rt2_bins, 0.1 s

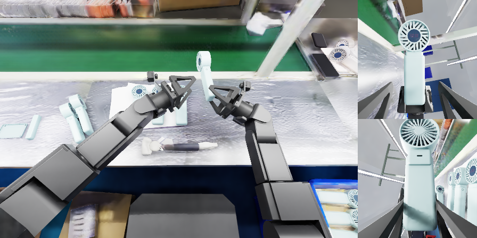R 549 -77 147, 50 84 18, 18 10 -98, 44. L 564 -10 161, 57 -82 2, -18 -10 98, 68. Base. Camera 217 26 549, 50 0 -87, 0 -100 0

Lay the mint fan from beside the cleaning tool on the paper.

0 128 128 128 128 128 128 255 136 118 129 129 129 125 80 128 128 128
